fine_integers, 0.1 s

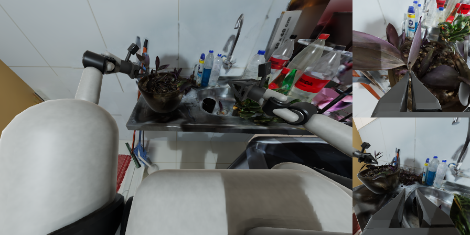R 515 -201 206, 82 57 -1, 57 -82 0, 24. L 635 221 194, 50 -72 -48, -82 -58 1, 4. Base. Camera 63 59 437, 70 0 -71, 0 -100 1
51473,-20088,20584,-18889,-5863,-18702,2421,63468,22138,19396,20948,-10806,12349,395,0,0,0

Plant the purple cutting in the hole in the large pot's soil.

51474,-20090,20584,-18890,-5835,-18695,2514,63472,22213,18613,20948,-10806,12349,328,0,0,-2
